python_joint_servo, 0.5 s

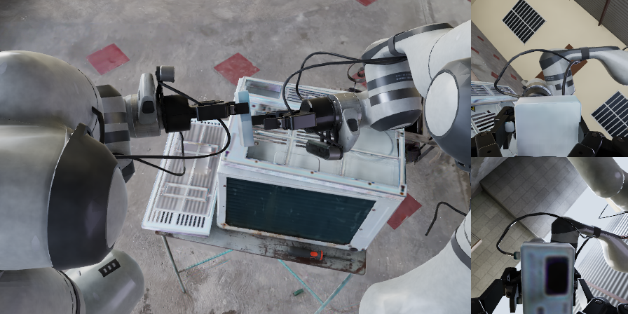R joints -5 15 2 -134 79 76 75, 403 -12 499, -26 96 12, -66 -27 70, 88. L joints 44 -12 -44 -152 -101 90 97, 423 14 531, 16 -99 -2, -69 -12 71, 79. Camera -114 30 1152, 55 0 -83, 0 -100 0
right.servo_j([-0.079, 0.263, 0.042, -2.338, 1.379, 1.332, 1.302])
right.gripper.move(0.088)
left.servo_j([0.760, -0.217, -0.761, -2.659, -1.759, 1.571, 1.686])
left.gripper.move(0.079)

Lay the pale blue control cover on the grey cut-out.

right.servo_j([-0.047, 0.240, 0.074, -2.367, 1.436, 1.370, 1.304])
left.gripper.move(0.039)
